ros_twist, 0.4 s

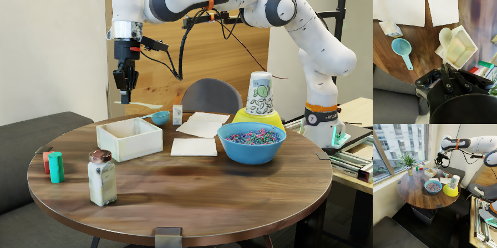R 770 -169 115, 17 14 -98, 81 55 22, 9. Camera 1388 808 431, -62 -71 -32, -75 66 0

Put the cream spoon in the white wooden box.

twist: {linear: {x: 0.083, y: 0.062, z: 0.006}, angular: {x: -0.17, y: -0.21, z: 0.10}}
gripper: {position: 0.000}
